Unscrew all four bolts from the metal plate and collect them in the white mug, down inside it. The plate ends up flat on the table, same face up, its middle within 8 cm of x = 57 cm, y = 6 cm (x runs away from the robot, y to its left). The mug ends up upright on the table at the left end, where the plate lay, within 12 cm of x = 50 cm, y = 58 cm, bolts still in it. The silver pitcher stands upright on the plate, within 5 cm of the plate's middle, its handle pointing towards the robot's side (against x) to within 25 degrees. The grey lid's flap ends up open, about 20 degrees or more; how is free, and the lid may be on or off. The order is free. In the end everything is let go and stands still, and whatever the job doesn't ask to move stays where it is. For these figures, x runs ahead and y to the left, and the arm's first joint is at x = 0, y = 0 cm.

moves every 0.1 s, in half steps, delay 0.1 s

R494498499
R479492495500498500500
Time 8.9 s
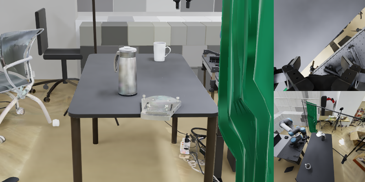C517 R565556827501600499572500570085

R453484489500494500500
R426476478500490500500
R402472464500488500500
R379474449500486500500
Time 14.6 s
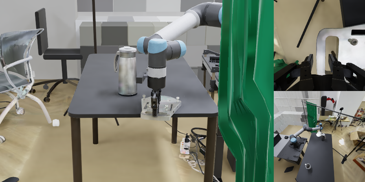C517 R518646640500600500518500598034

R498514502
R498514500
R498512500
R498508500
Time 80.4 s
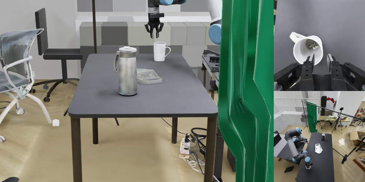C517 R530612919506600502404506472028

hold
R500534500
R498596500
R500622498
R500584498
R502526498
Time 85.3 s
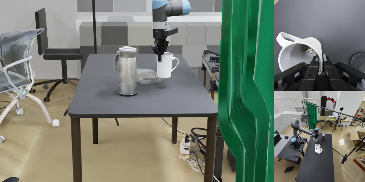C517 R530613751504600505440506421006

R523500471
R507500493
hold
hold
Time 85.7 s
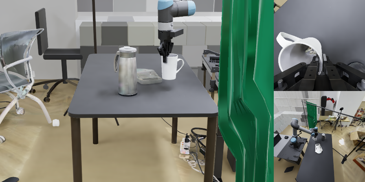C517 R536613742504600505443506418006

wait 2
R493498491
R475500468
R448502433
R427508397
R417514370
R418524349
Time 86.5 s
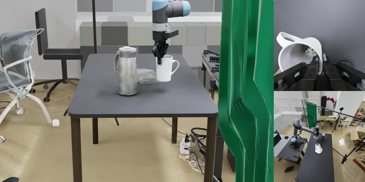C517 R528613733504600505443506418006

R426534339
R441540335
R457544346
R473544364
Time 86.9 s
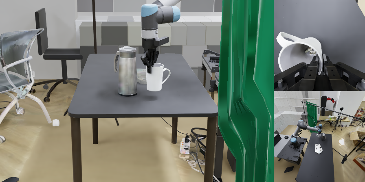C517 R514618701504600505443506418006

R484540394
R492530434
R496518471
R499512494
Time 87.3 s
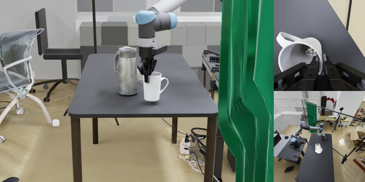C517 R511623683504600505443506418006

R500508500
R500508500
R500508500
R500508500
R500506500
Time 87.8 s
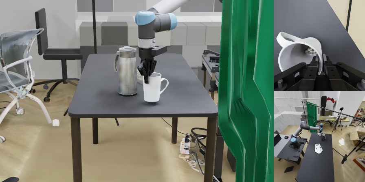C517 R511623683504600505443506418006

hold
hold
R500512500
R500522500
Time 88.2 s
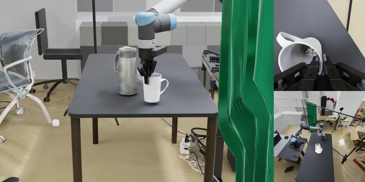C517 R511624683504600505443507418006

R500524500
R500518500
R502510500500500500522
R502506500500500500522
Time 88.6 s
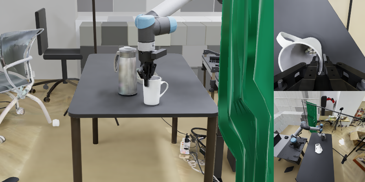C517 R510627683504600505443506418006

R502502500500500500522
R502502500500500500511
hold
hold
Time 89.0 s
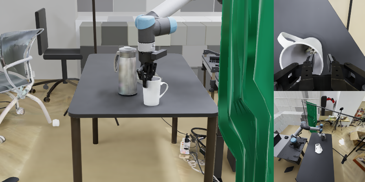C517 R511628683504600505443506418028

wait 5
R500456500
R500412500498500502500
R498378500
R498376500
R483388520497500504519
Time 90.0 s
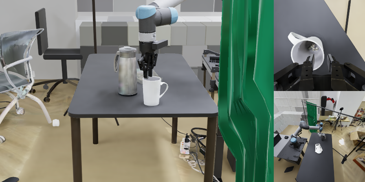C517 R511614683504600504443506418028

R471398540495500503519
R453414566495500503517
R447420577495500503505
R442426586
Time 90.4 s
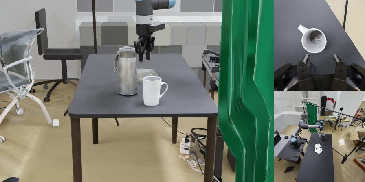C517 R506598690502600502443503418047

R444424586
R444426586498500502500
R444426584
R463450557
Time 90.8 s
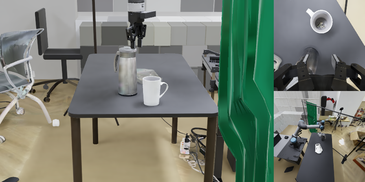C517 R498587703501600501443502418047

R482472525
R495490503
R495490503
R495492503
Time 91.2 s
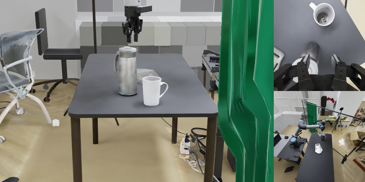C517 R493582710501600501443501418047

R497494504
R497494504
R498496502
hold
